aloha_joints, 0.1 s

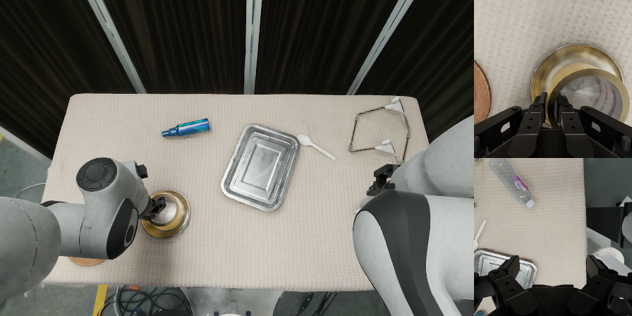R joints -1 -41 0 -154 0 113 46, 326 -254 308, -1 0 -100, -100 3 1, 85. L joints 7 3 -7 -164 1 166 -66, 355 251 50, 0 0 -100, 34 -94 0, 12. Camera 191 -6 873, 39 3 -92, 6 -100 0
[0.126, 0.050, -0.129, -2.857, 0.021, 2.905, -1.150, 0.14, -0.018, -0.711, 0.001, -2.692, -0.002, 1.967, 0.802, 1.00]

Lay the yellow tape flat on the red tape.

[0.126, 0.041, -0.132, -2.856, 0.015, 2.895, -1.148, 0.00, -0.018, -0.711, 0.001, -2.692, -0.002, 1.967, 0.802, 1.00]
